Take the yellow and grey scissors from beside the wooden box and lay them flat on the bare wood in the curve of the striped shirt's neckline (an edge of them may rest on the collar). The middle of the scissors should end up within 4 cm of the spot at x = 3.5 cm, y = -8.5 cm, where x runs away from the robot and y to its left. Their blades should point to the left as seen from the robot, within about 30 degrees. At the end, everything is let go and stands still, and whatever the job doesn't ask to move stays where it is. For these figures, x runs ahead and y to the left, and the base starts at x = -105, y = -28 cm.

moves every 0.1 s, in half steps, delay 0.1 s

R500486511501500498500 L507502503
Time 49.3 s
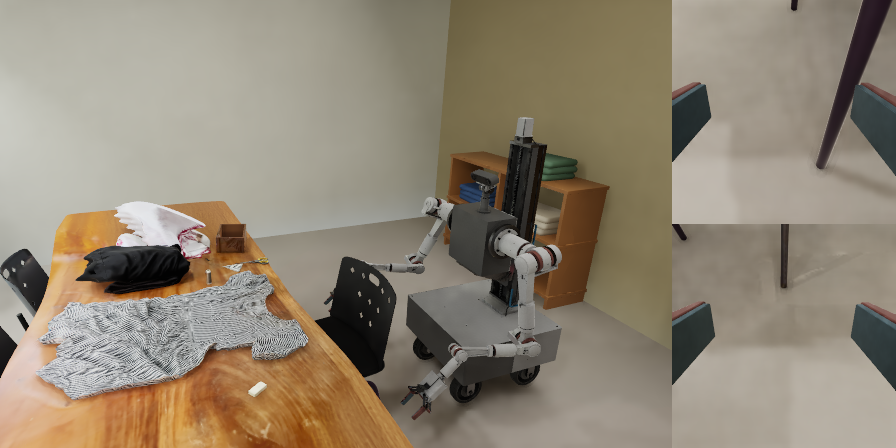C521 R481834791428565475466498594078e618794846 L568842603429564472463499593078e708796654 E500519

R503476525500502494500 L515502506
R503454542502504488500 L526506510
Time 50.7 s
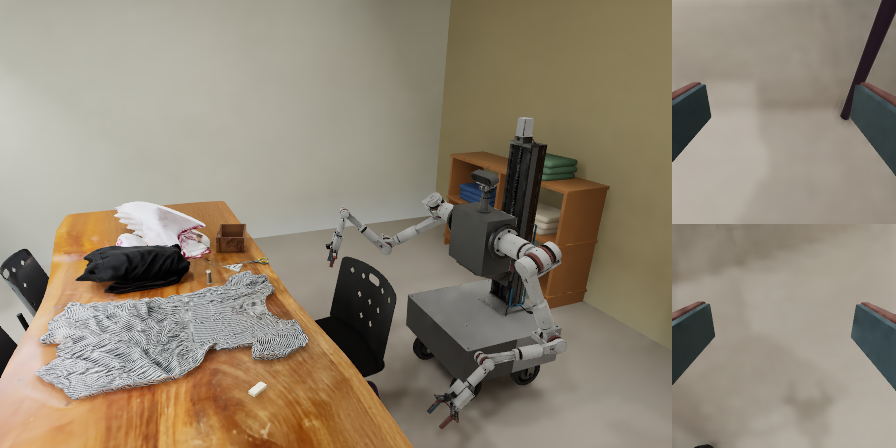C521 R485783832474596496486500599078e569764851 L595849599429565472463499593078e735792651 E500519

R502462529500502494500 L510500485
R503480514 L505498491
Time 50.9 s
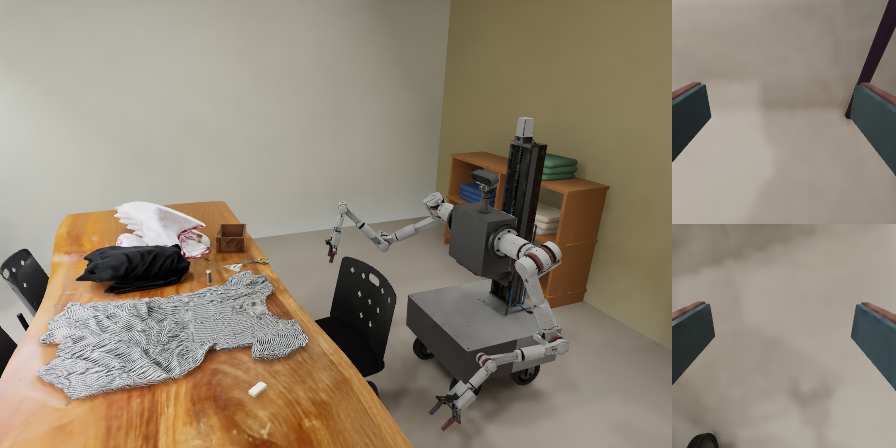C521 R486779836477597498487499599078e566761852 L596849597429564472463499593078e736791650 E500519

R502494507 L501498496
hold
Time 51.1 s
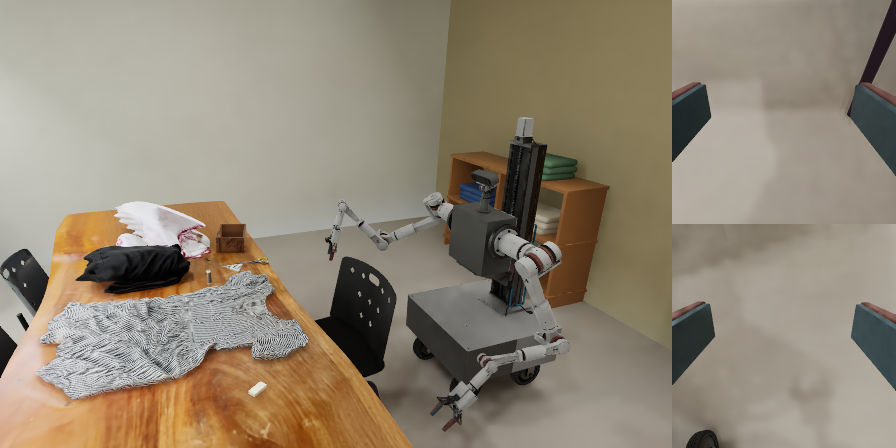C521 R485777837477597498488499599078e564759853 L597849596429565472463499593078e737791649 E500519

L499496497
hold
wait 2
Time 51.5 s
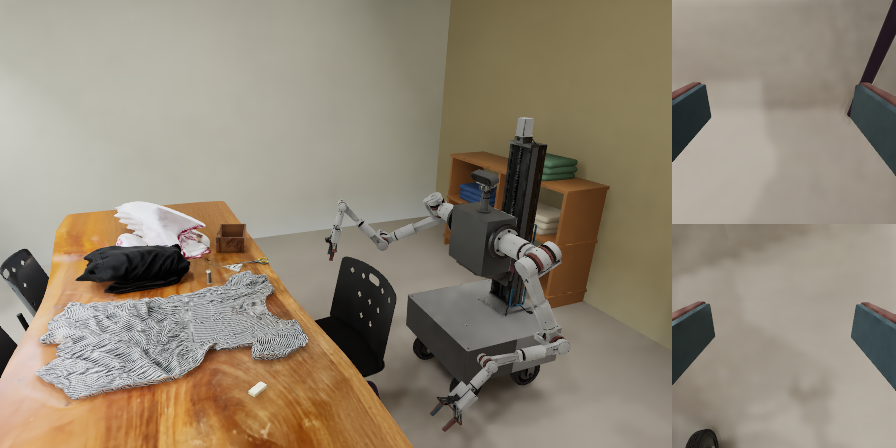C521 R486777837477597498487500599078e564759853 L597849596429565472463499593078e737791649 E500519

R501486498e498484499 L500486500e500486500
R501472498e498470499 L500472500e500472500
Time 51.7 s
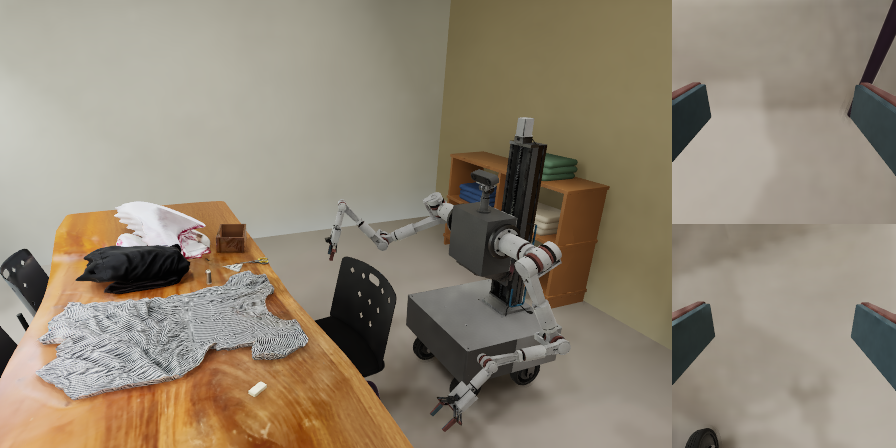C521 R486777837478597497487500599078e564759853 L597849596429565472463499593078e737790649 E500519

R500464500e498462499 L500464500e500464500
R500464500e500462500 L500464500e500464500
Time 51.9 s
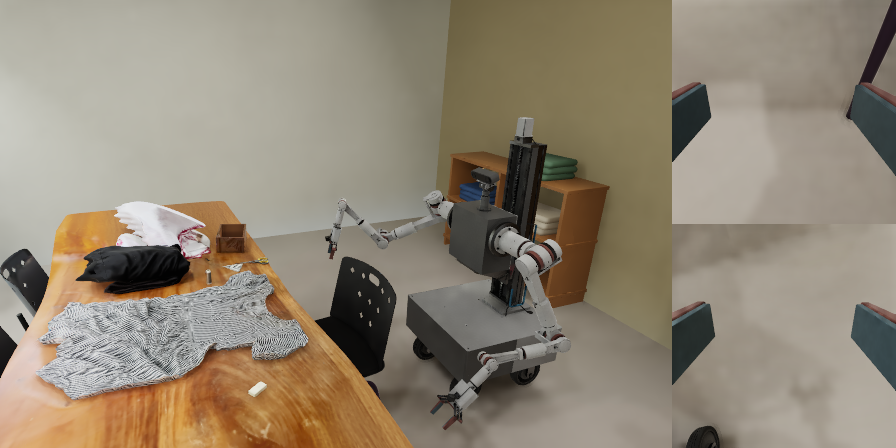C521 R486774837478597497487500599078e564756853 L597846596429565472463499593078e737787649 E500519

R500464500e500462500 L500464500e500464500
R502464501e498462499 L500464500e500464500
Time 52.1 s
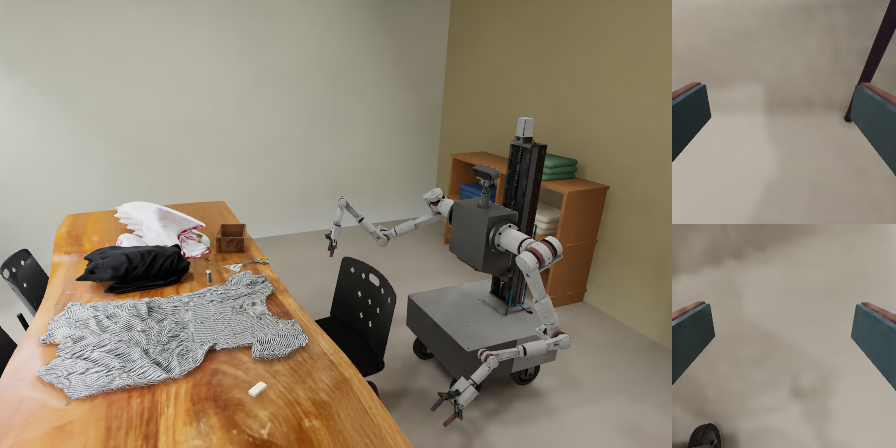C521 R486771837478597497487500599078e564752853 L597842596429565472463499593078e737784649 E500519

R502464501e498464499 L500464500e500464500
R500464500e498462499 L500464500e500464500
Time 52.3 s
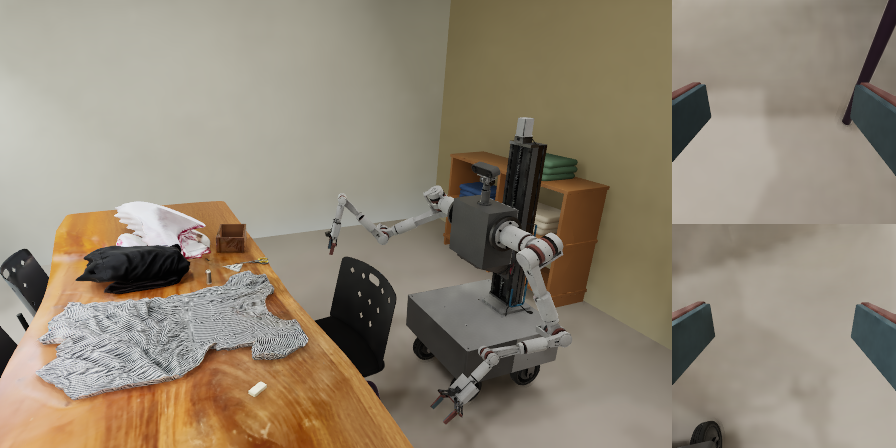C521 R486767837478597497487500599078e564749853 L597839596429565472463499593078e737780649 E500519

R500464500e498462499 L500464500e500464500
R500464500e498462499 L500464500e500464500
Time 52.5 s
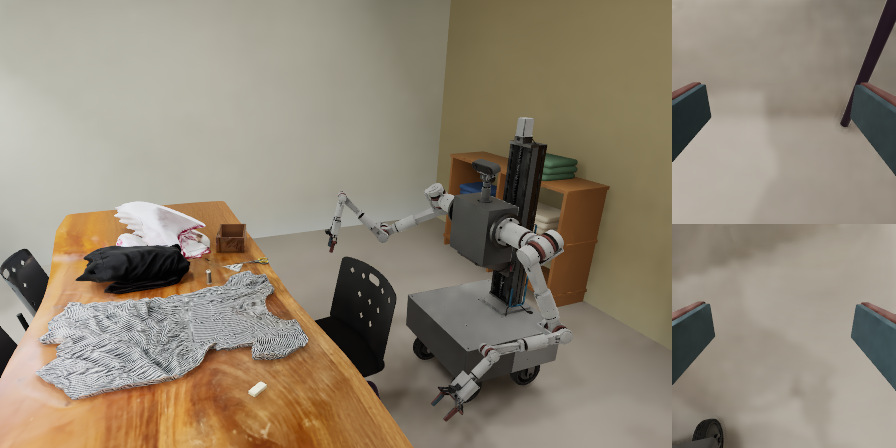C521 R486764837478597497487500599078e564745853 L597835596429565472463499593078e737777649 E500519

R500464500e498462499 L500464500e500464500
R500464500e498462499 L500464500e500464500
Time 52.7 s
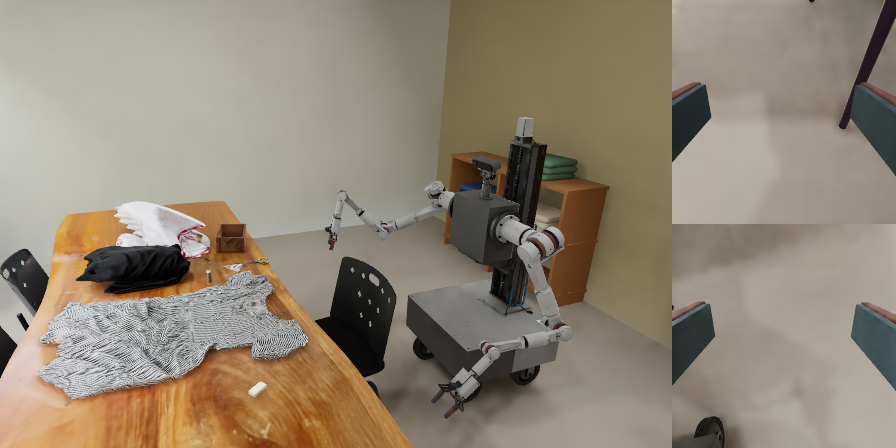C521 R486760837478597497487500599078e564742853 L597832596429565472463499593078e737773649 E500519

R500464500e499462502 L500464500e500464500
R500464500e499462502 L500462500e500464500
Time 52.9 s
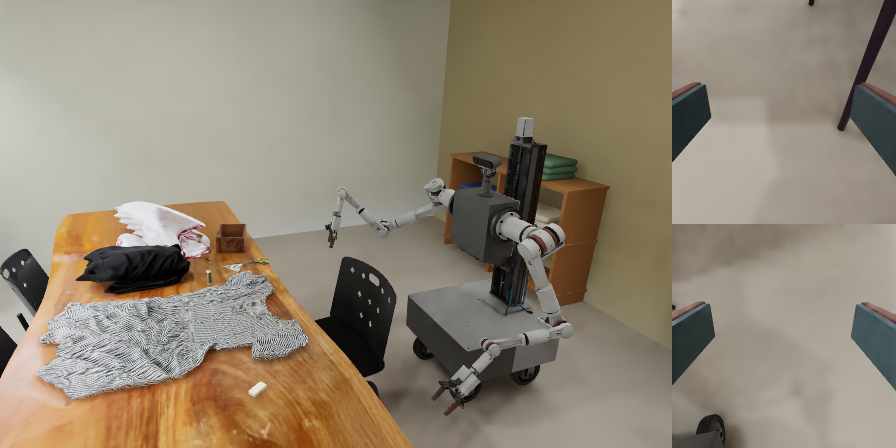C521 R486757837478597497487500599078e564738853 L597828596429565472463499593078e737770649 E500519

R500464500e498462499 L500464500e500464500
R500464500e498462499 L500464500e500464500
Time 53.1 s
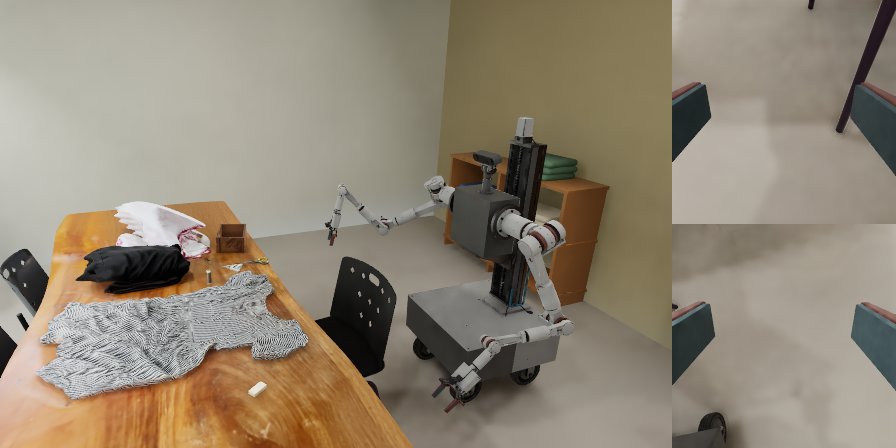C521 R486753837478597497487500599078e564735853 L597825596429565472463499593078e737766649 E500519

R500464500e498462499 L500464500e500464500
R500464500e498462499 L500464500e500464500
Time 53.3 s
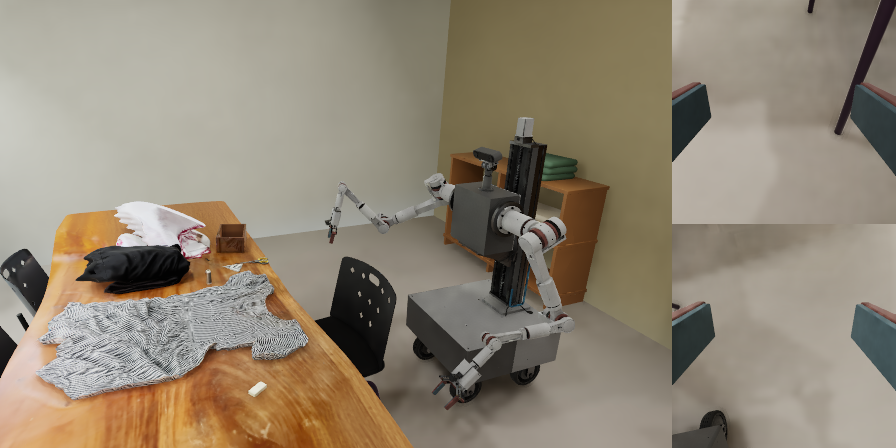C521 R486750837478597497487500599078e564731853 L597821596429565472463499593078e737763649 E500519

R500464500e498462499 L500464500e500464500
R500464500e498462499 L500464500e500464500
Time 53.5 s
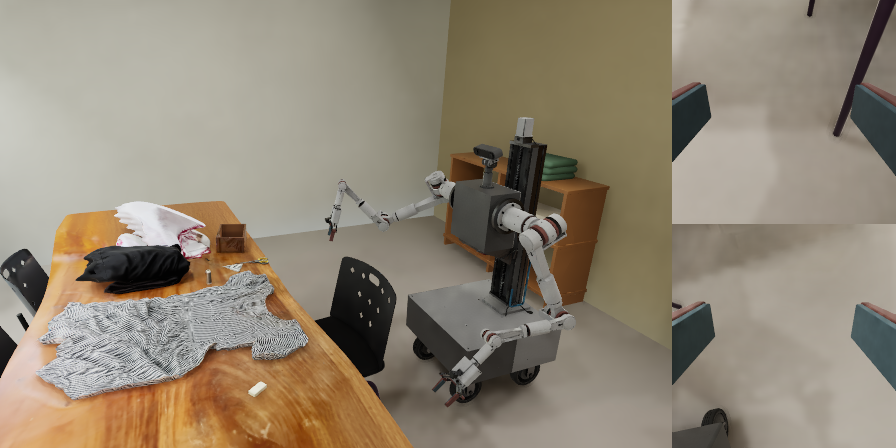C521 R486746837478597497487500599078e564728853 L597818596429565472463499593078e737759649 E500519

R500464500e498462499 L500464500e500464500
R500464500e498462499 L500464500e500464500
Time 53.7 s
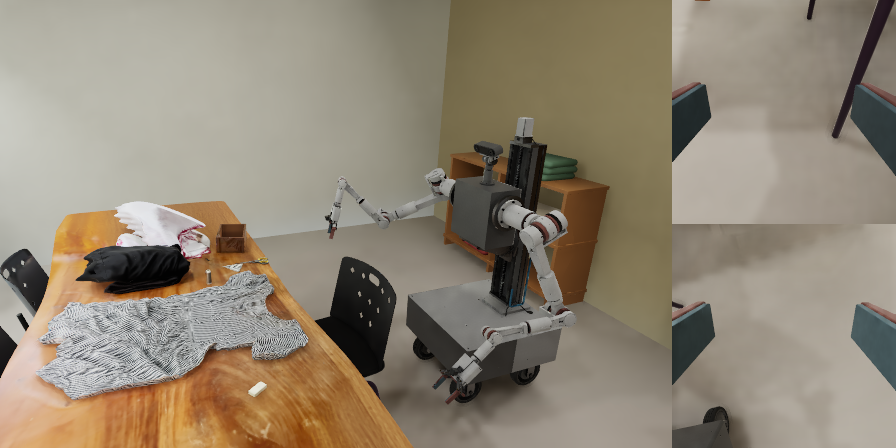C521 R486743837478597497487500599078e564724853 L597814596429565472463499593078e737756649 E500519

R500464500e498462499 L500464500e500464500
R500464500e500462500 L500464500e500464500
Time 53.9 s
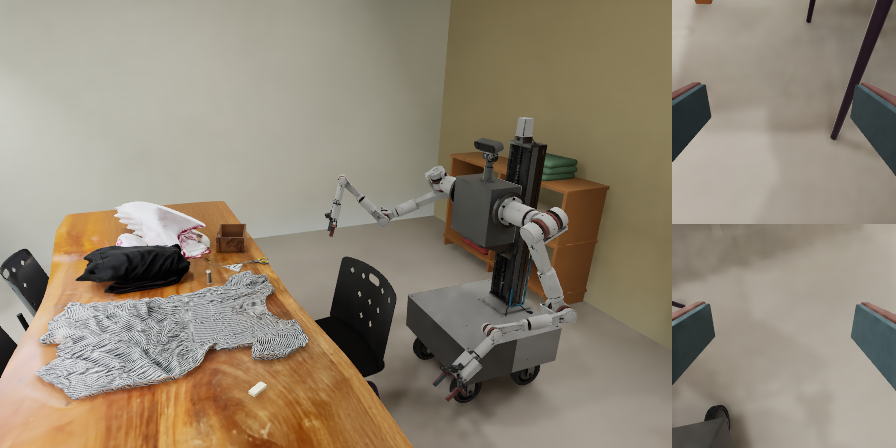C521 R486739837478597497487500599078e564721853 L597811596429565472463499593078e737752649 E500519

R500464500e500462500 L500464500e500464500
R500462500e498462499 L500464500e500464500
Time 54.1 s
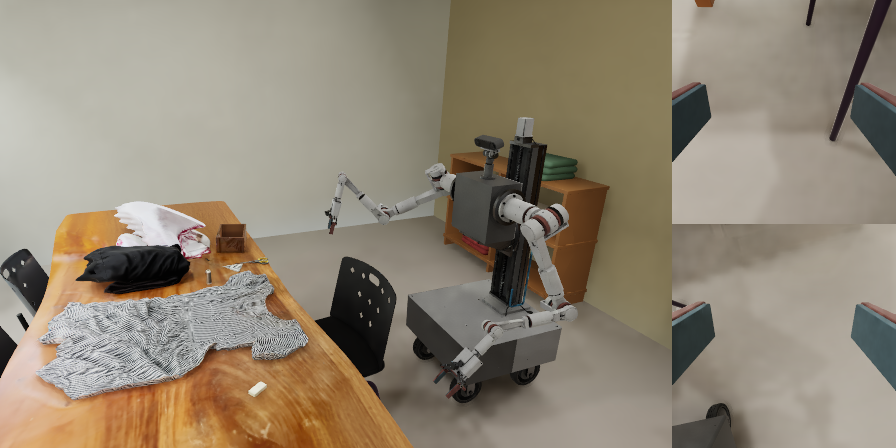C521 R486736837478597497487500599078e564717853 L597807596429565472463499593078e737749649 E500519

R500464500e498462499 L500464500e500464500
R500464500e500464500 L500464500e500464500
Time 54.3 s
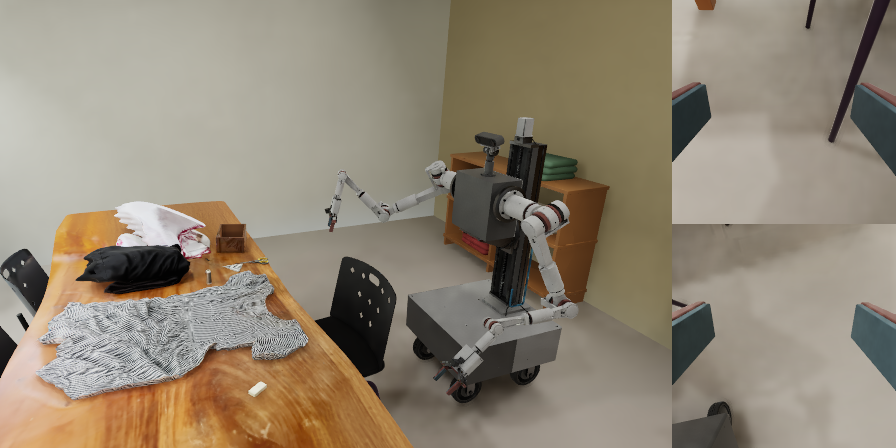C521 R486732837478597497487500599078e564714853 L597804596429565472463499593078e737745649 E500519

R500464500e500462500 L500464500e500464500
R500464500e498462499 L500464500e500464500
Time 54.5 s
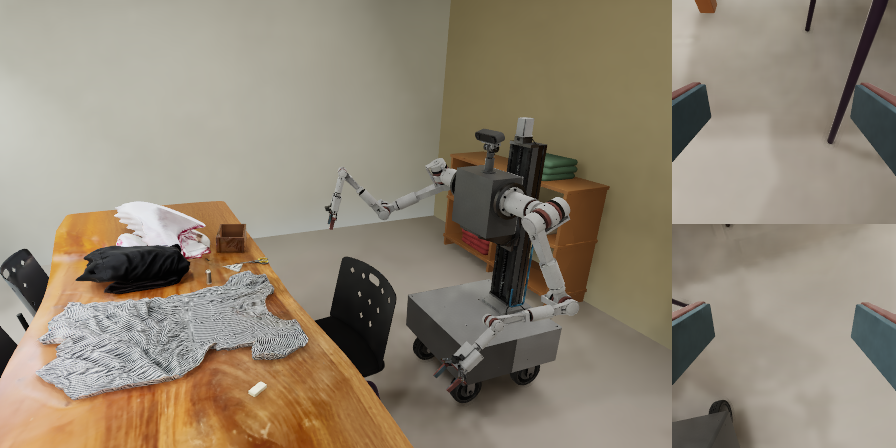C521 R486729837478597497487500599078e564710853 L597800596429565472463499593078e737742649 E500519

R500464500e498462499 L500464500e500464500
R500464500e498462499 L500464500e500464500
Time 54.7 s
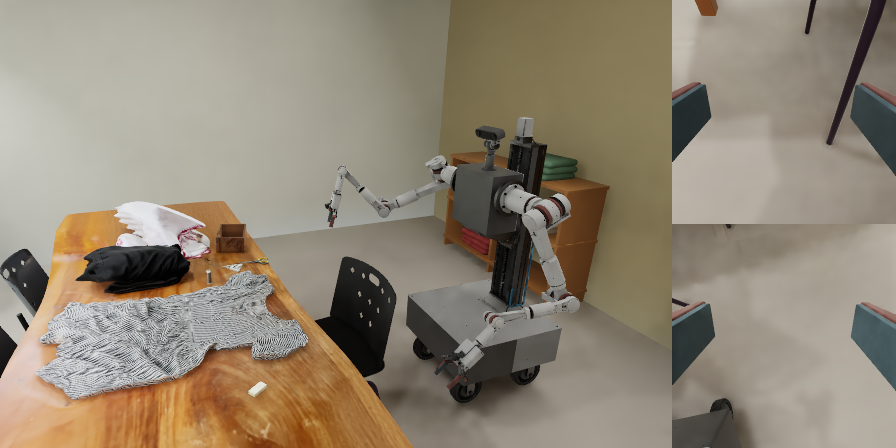C521 R486725837478597497487500599078e564707853 L597797596429565472463499593078e737738649 E500519

R500464500e498462499 L500462500e500464500
R500464500e497462501 L500462500e500464500
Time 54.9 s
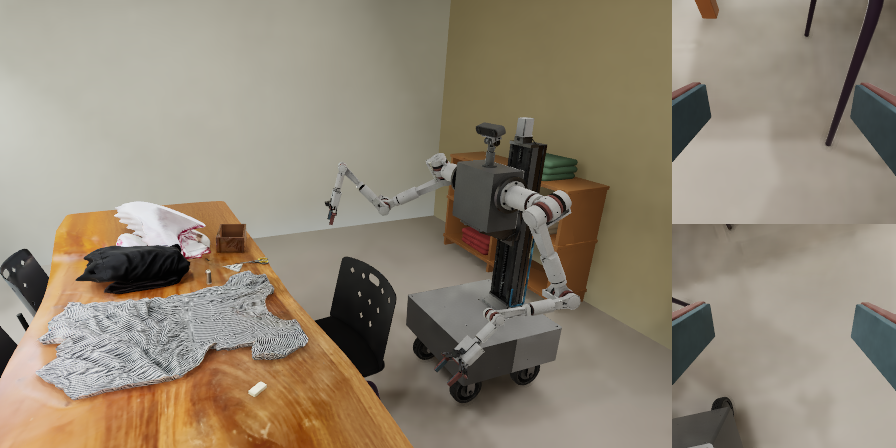C521 R486722838478597497487500599078e564703853 L597793596429565472463499593078e737735649 E500519

R500464500e497462501 L500464500e500464500
R500462500e498462499 L500464500e500464500
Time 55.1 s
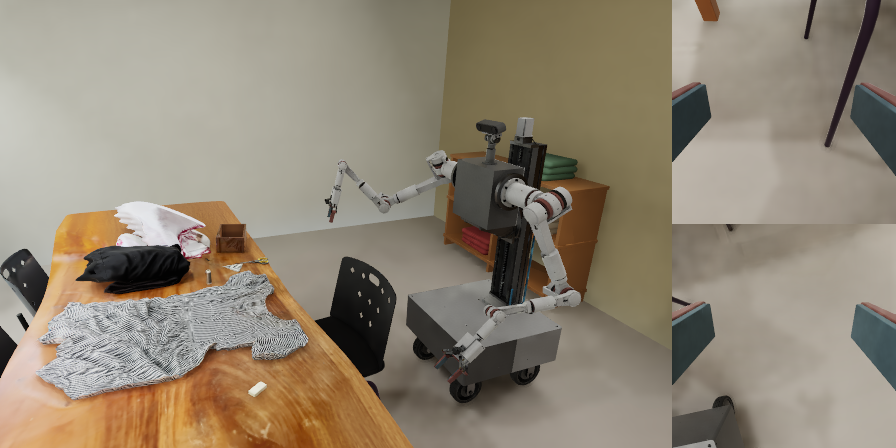C521 R486718838478597497487500599078e564700853 L597790596429565472463499593078e737731649 E500519

R500464500e498462499 L500464500e500464500
R500464500e498462499 L500464500e500464500
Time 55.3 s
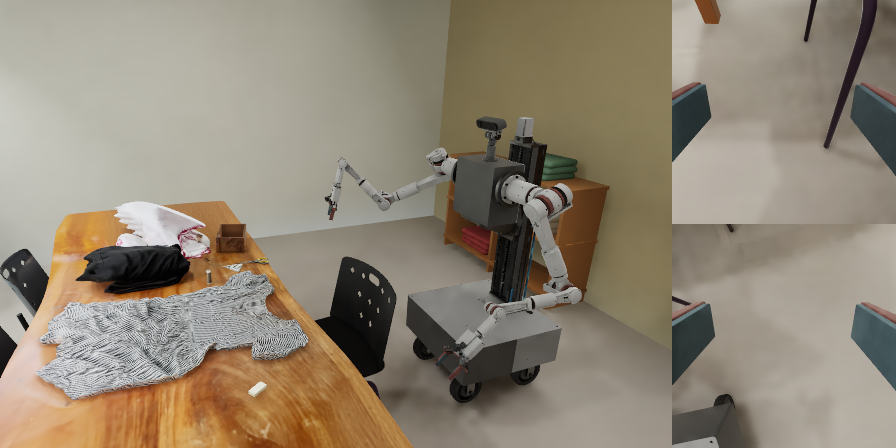C521 R486715838478597497487500599078e564696853 L597786596429565472463499593078e737728649 E500519

R500464500e498462499 L500464500e500464500
R500464500e498462499 L500464500e500464500
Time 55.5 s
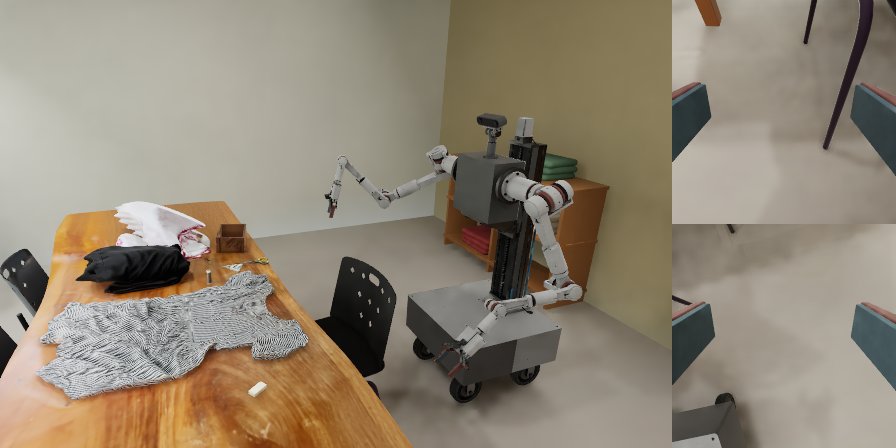C521 R486711838478597497487500599078e564693853 L597783596429565472463499593078e737724649 E500519

R500464500e498462499 L500464500e500464500
R500464500e498462499 L500464500e500464500
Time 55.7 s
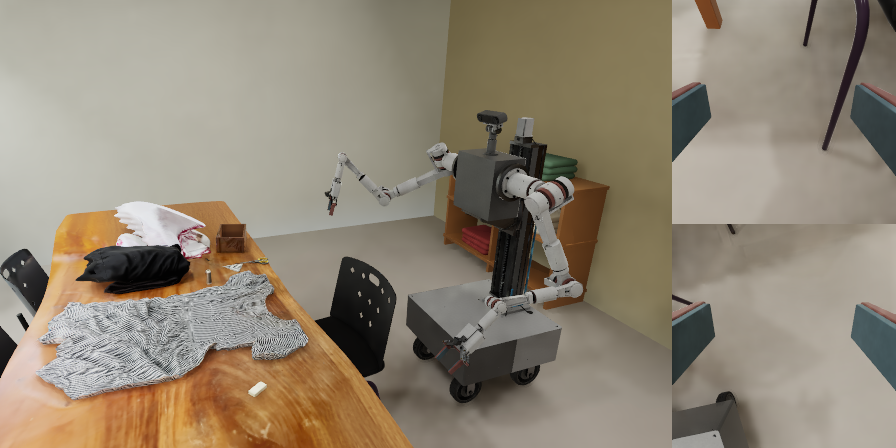C521 R486708838478597497487500599078e564689853 L597779596429565472463499593078e737721649 E500519

R500464500e498462499 L500464500e500464500
R500464500e497462501 L500464500e500464500
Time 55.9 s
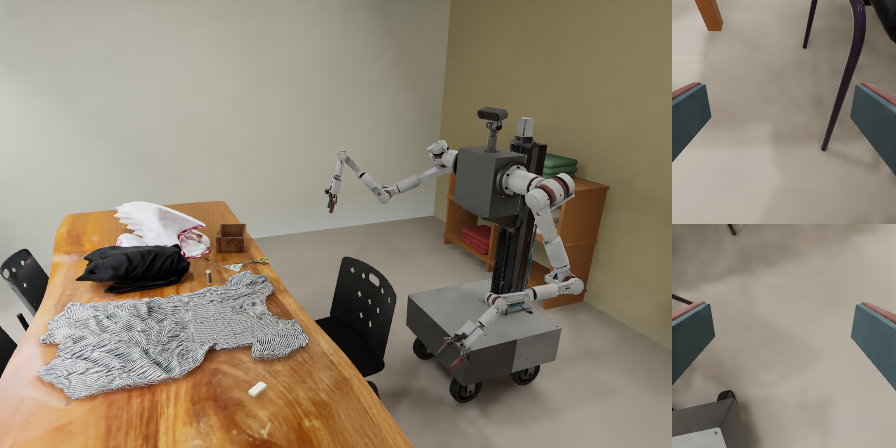C521 R486704838478597497487500599078e564686853 L597776596429565472463499593078e737717649 E500519

R500464500e499462502 L500464500e500464500
R500464500e498462499 L500464500e500464500
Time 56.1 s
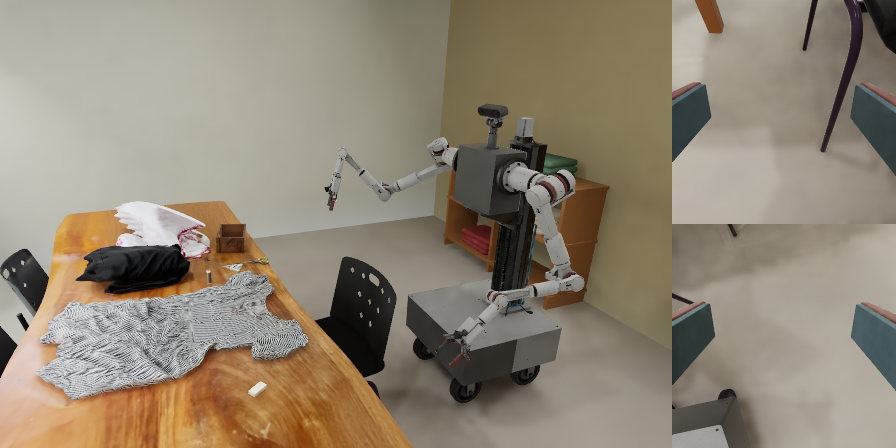C521 R486701837478597497487500599078e564682853 L597772596429565472463499593078e737714649 E500519

R500464500e498462499 L500464500e500464500
R500464500e498462499 L500464500e500464500
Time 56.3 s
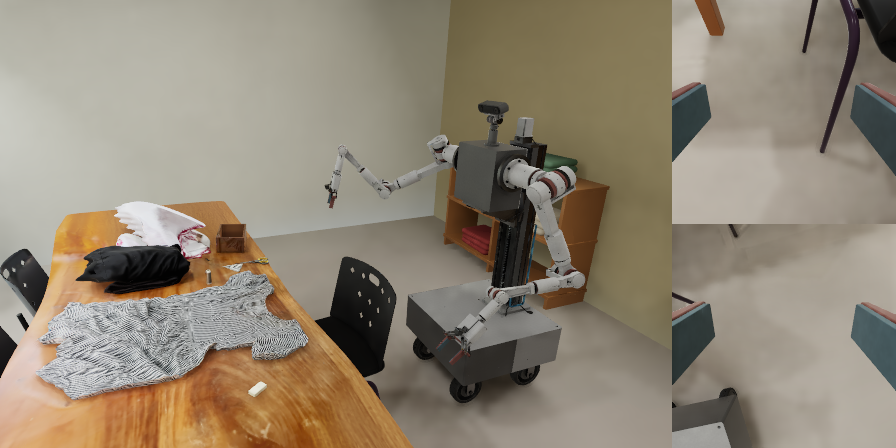C521 R486697837478597497487500599078e564679853 L597769596429565472463499593078e737710649 E500519

R500474500e498472499 L500474500e500474500
R500488500e498486499 L500488500e500488500
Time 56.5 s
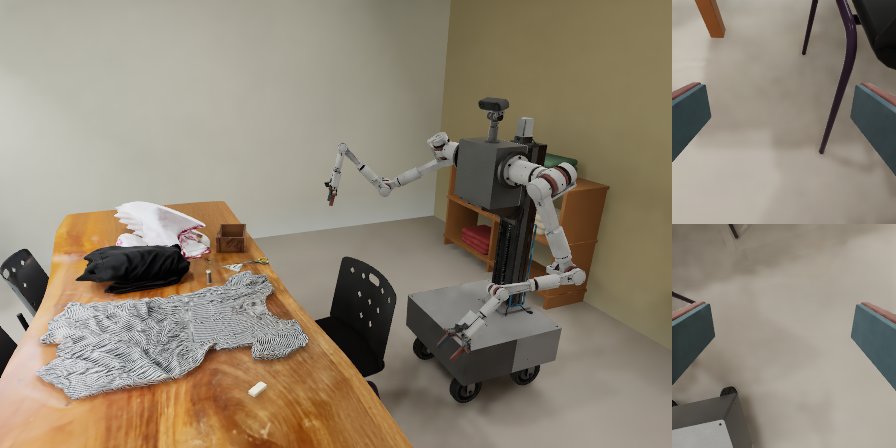C521 R486694837478597497487500599078e564676853 L597765596429565472463499593078e737707649 E500519

Re500496500 Le500496500
Re500496500 Le499496502
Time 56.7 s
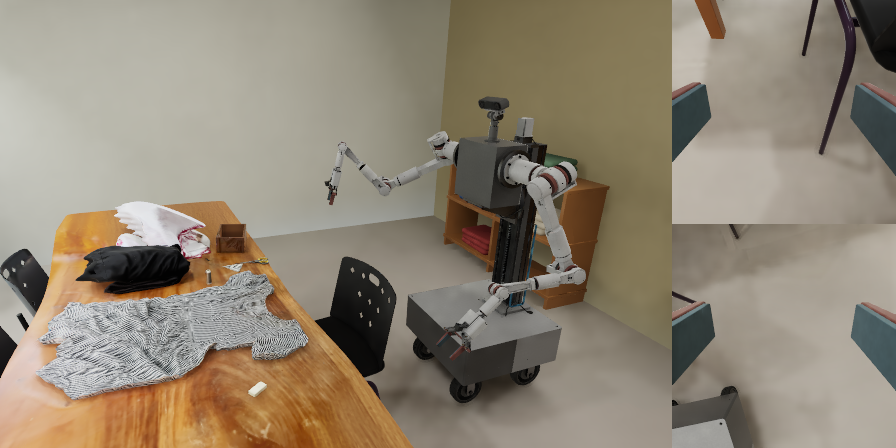C521 R486693837478597497487500599078e564675853 L597765596429564472463499593078e737707649 E500519

Re500496500 Le499496502
Re501496498 Le500496500
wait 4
B505501503
B510502505
B514504507
B518505507
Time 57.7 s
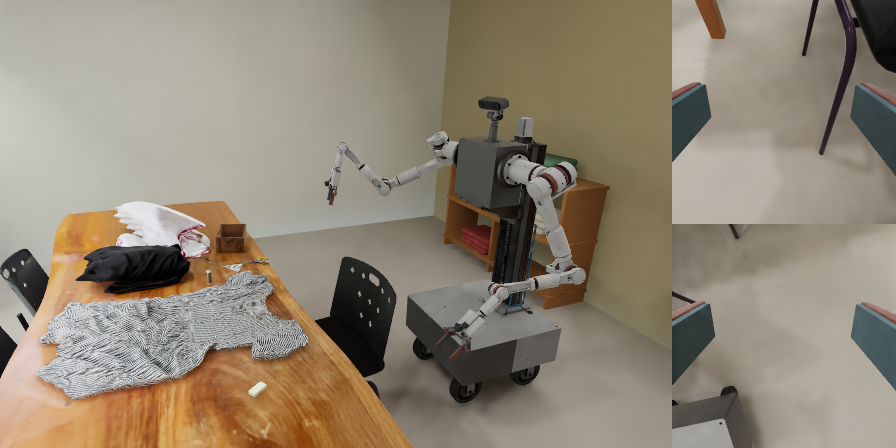C521 R485693837478597497487500599078e563675852 L597765595429564472463499593078e736707649 E500519

B519505508
B519505508
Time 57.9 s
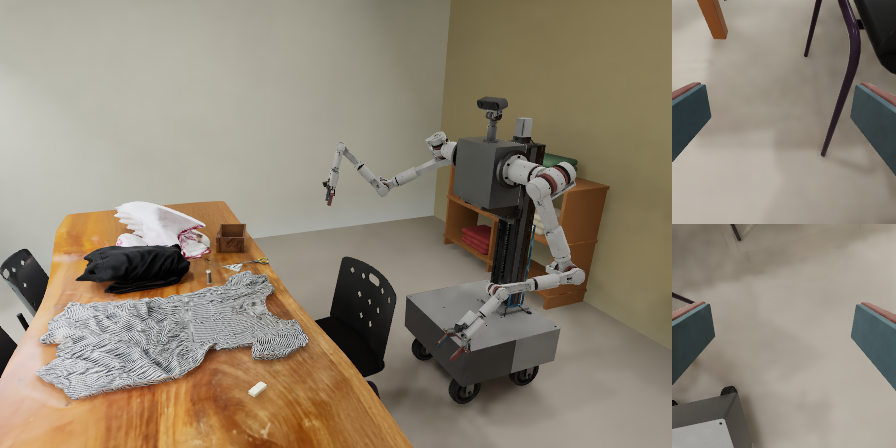C521 R483693834478597497486500599078e561675850 L596765593429564471462499592078e735707648 E500519

B519505508
B519506508
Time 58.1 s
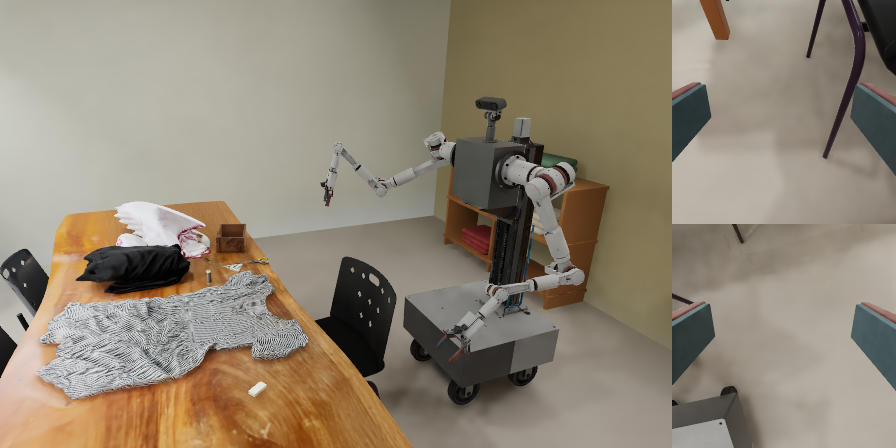C521 R480693831478597497485500599078e558675848 L595765591429564471461499592078e734707647 E500519

B519506508
B519506508
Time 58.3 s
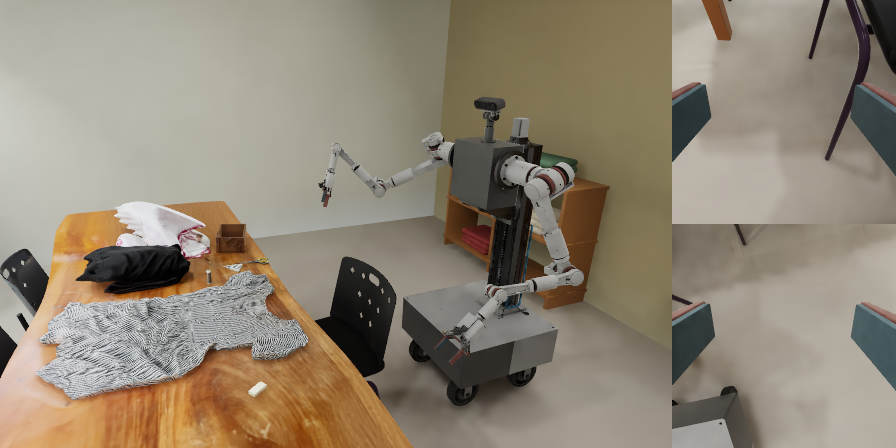C521 R477693828478597497484500599078e555675845 L594765589430564470460499592078e733707646 E500519

B519506508
B519505508
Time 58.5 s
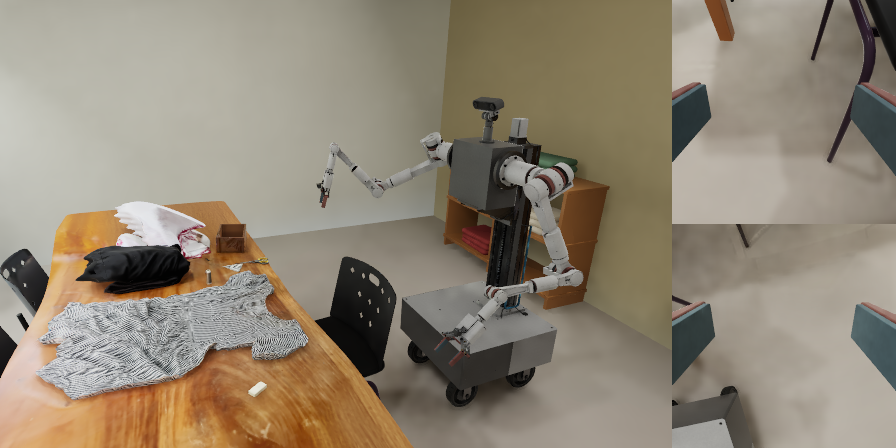C521 R475693825478597496484500599078e553675843 L594765587430564470460499592078e732707645 E500519

B519505508
B519505508
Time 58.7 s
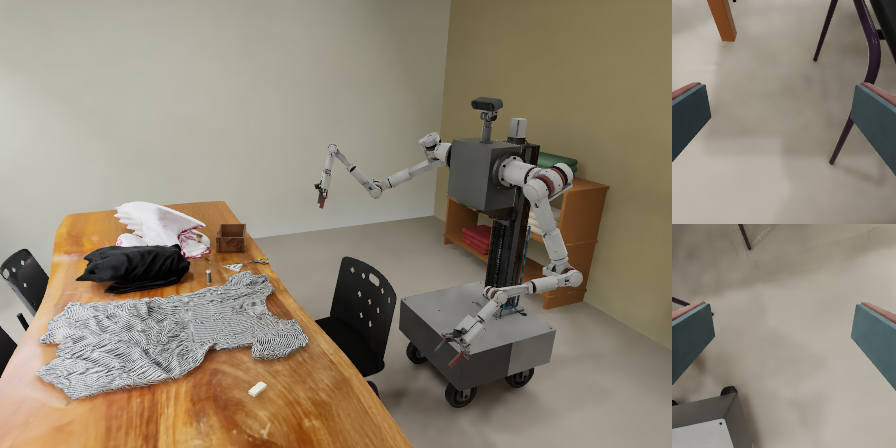C521 R472693822478597496483500599078e550675840 L593765585430564469459499591078e731707644 E500519

B519505507
B519506507
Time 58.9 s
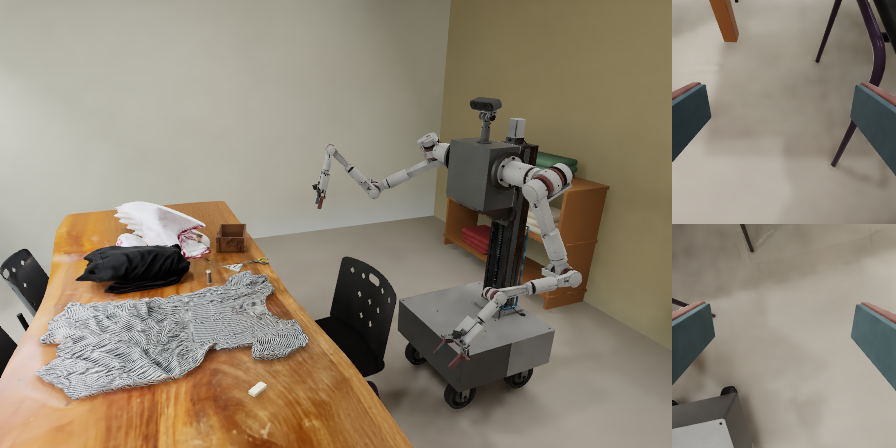C521 R470693819478597496482500598078e547675838 L592765583430564469458499591078e729707643 E500519

B519506508
B519506508
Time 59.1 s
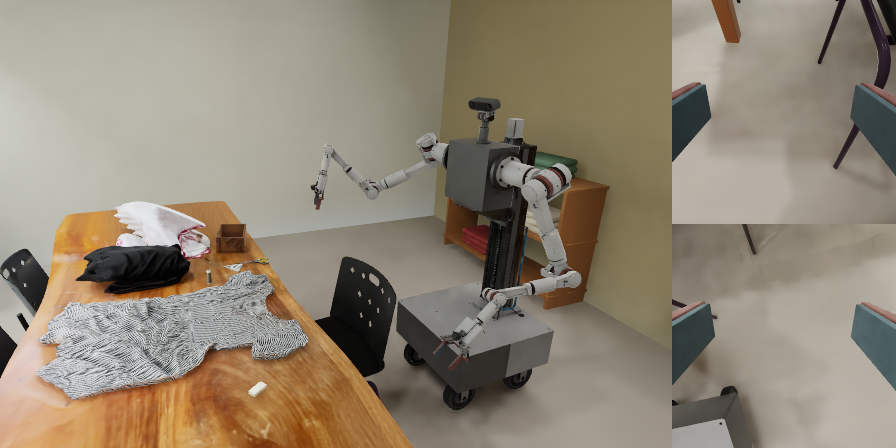C521 R467693816478597496482500598078e545675836 L591765581430564468458499591078e728707642 E500519

B519505508
B519505508
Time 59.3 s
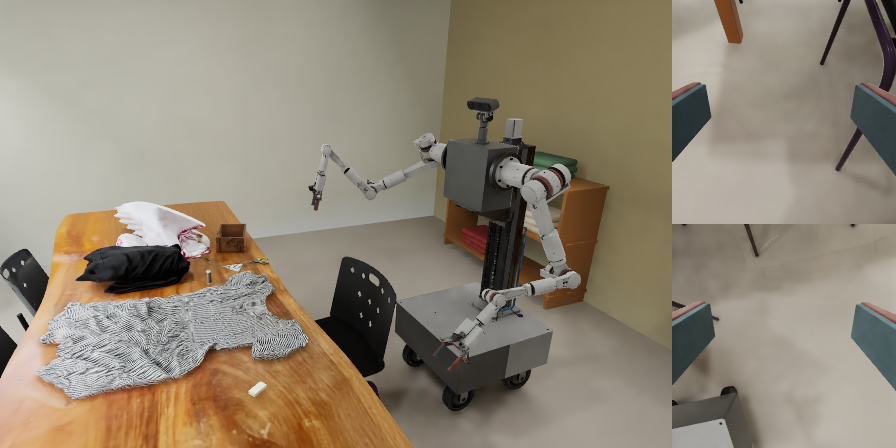C521 R465693812478597496481500598078e542675833 L591765578431564468457499590078e727707640 E500519

B520505508
B520505508
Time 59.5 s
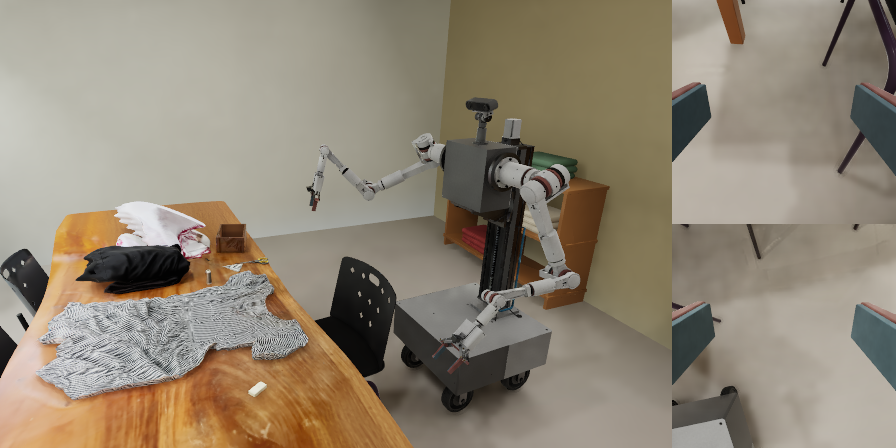C521 R462693809478597496480500598078e539675830 L590765576431564467456499590078e726707639 E500519

B520506508
B519506508
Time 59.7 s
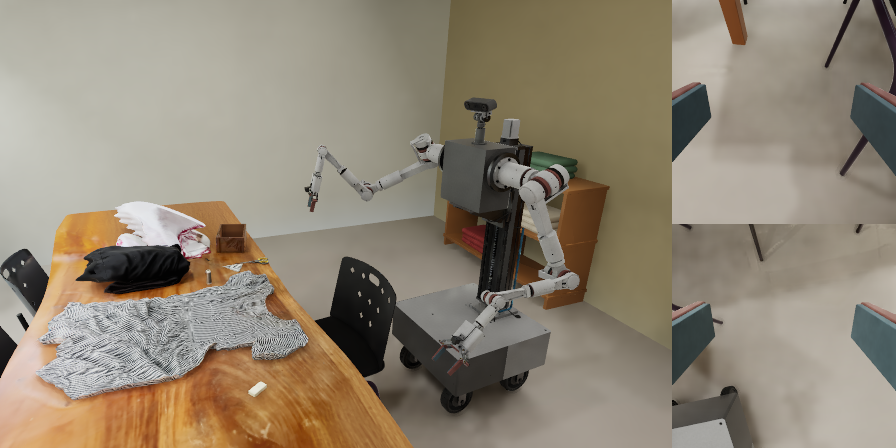C521 R460693806478597495479500598078e537675828 L589765574431564467456499590078e725707638 E500519

B519506508
B519505508
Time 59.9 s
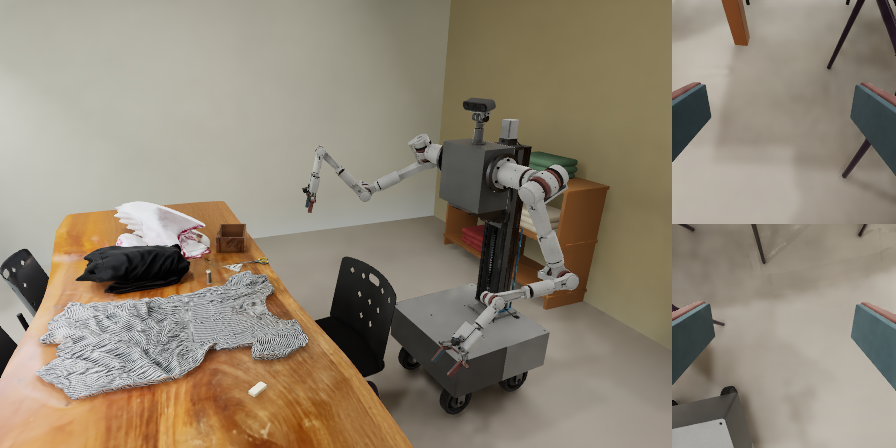C521 R457693803478597495479500598078e534675825 L588765572431564466455499589078e723707637 E500519

B519505508
B519505508
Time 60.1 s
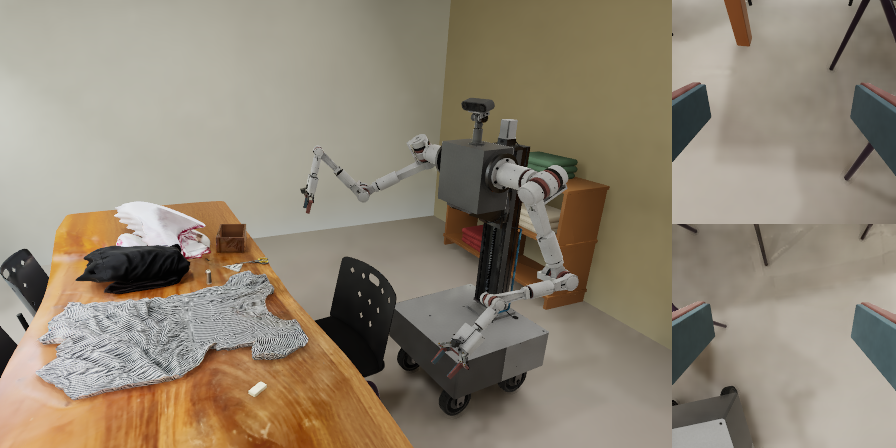C521 R455693800478597495478500598078e532675823 L588765570432564466454499589078e722707636 E500519

B519505508
B519506508
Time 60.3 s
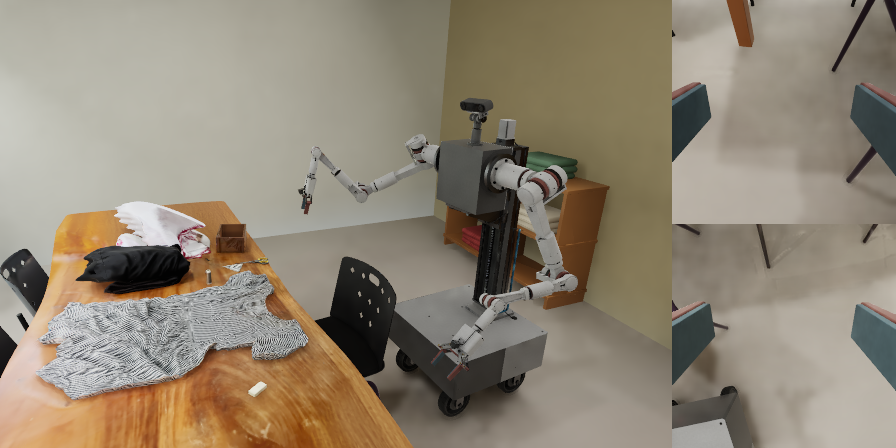C521 R453693797478597495477500597078e529675820 L587765567432564465454499589078e721707635 E500519

B519506508
B519506508
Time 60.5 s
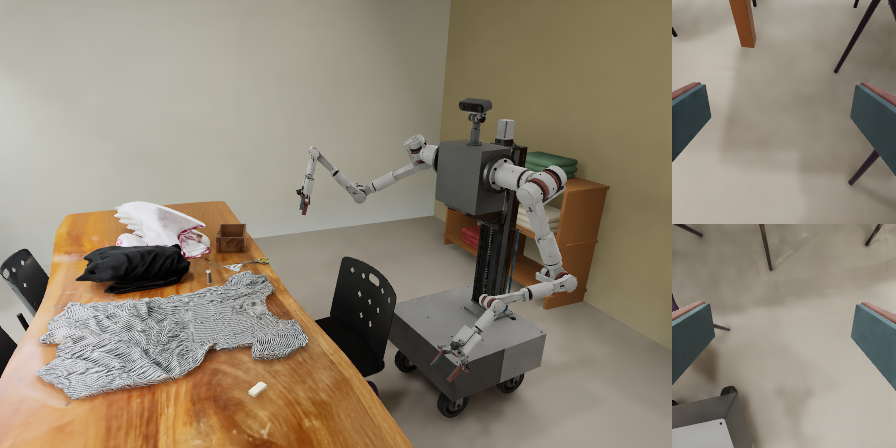C521 R450693793478597495476500597078e527675817 L587765565432564465453499588078e720707633 E500519

B519505508
B519505508
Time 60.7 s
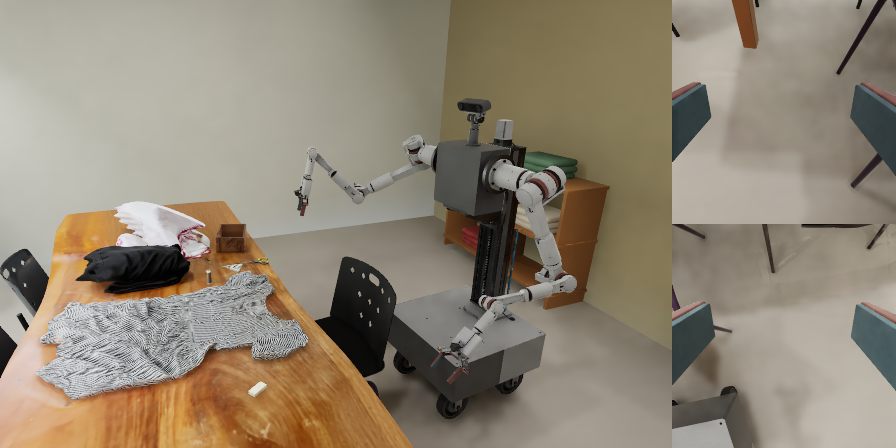C521 R448693790478597495476500597078e524675815 L586765563433564464452499588078e719707632 E500519

B520505507
B520505507
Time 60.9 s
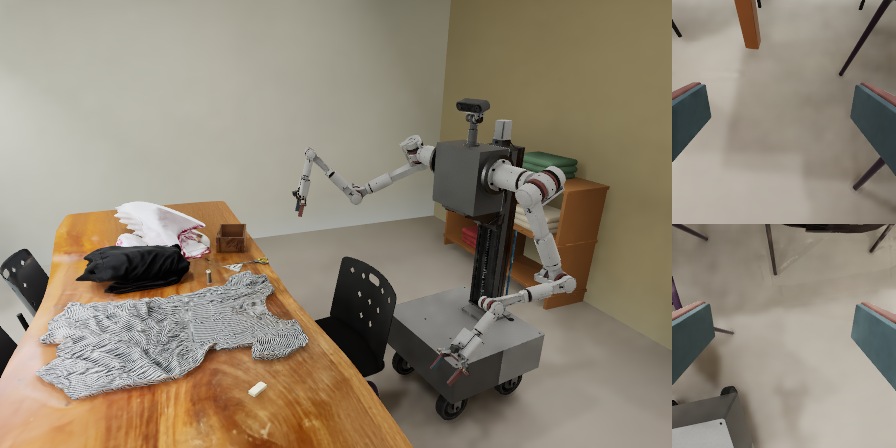C521 R446693787478597494475500597078e522675812 L586765561433564464452499588078e718707631 E500519

B520505508
B519505508
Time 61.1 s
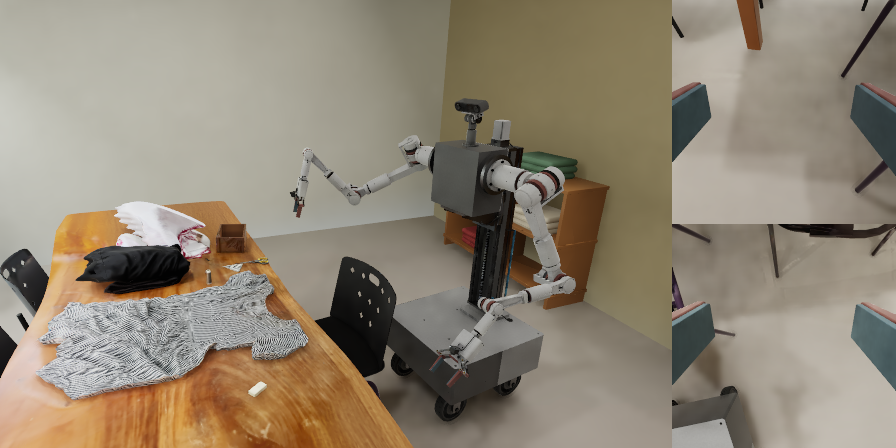C521 R443693784478597494474500597078e519675809 L585765559433564463451499587078e717707630 E500519

B519506508
B519506508
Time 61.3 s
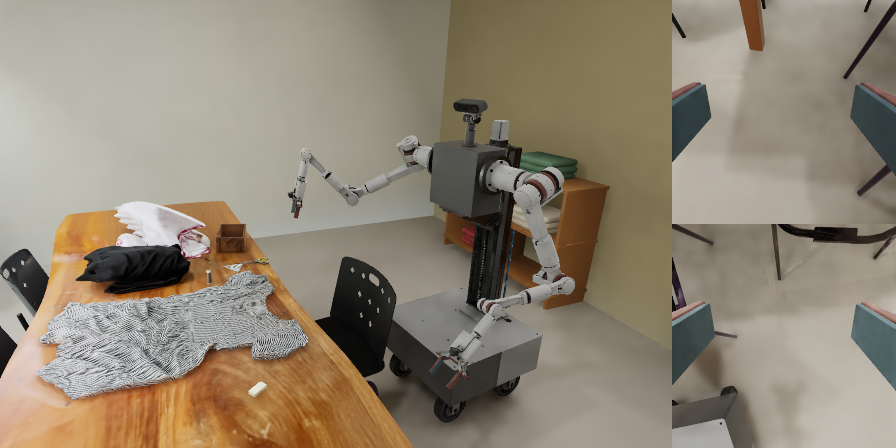C521 R441693780478597494473500596078e517675807 L584765556433564463450499587078e715707628 E500519

B519506508
B519505508
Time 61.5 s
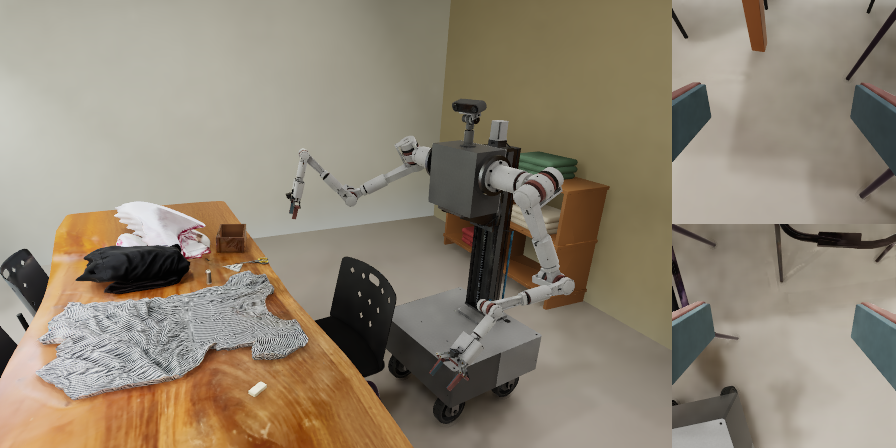C521 R439693777479597494473500596078e514675804 L584765554434564462450499586078e715707627 E500519

B519505508
B519505508
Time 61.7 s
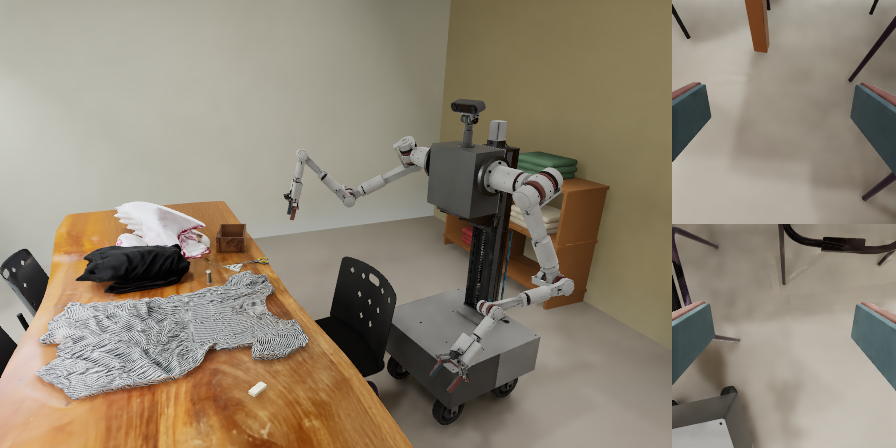C521 R437693774479597494472500596078e512675801 L583765552434564462449499586078e713707626 E500519

B519505508
B519505508
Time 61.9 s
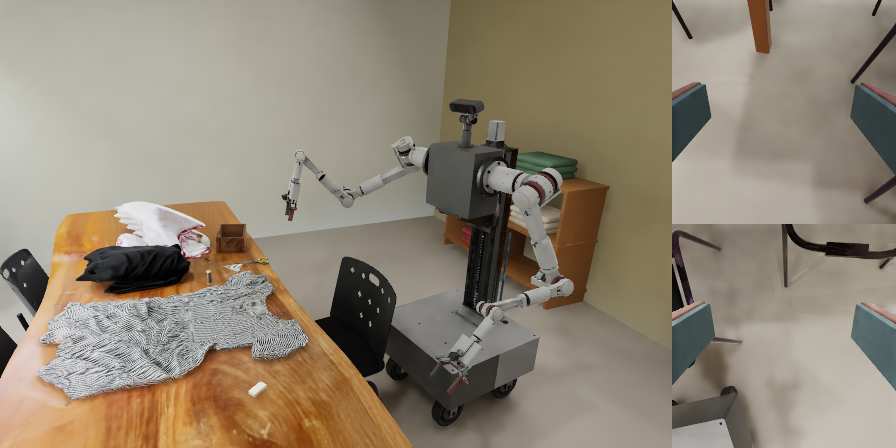C521 R435693770479597494471500596078e510675798 L583765550434564461448499586078e712707625 E500519

B520505508
B520505508
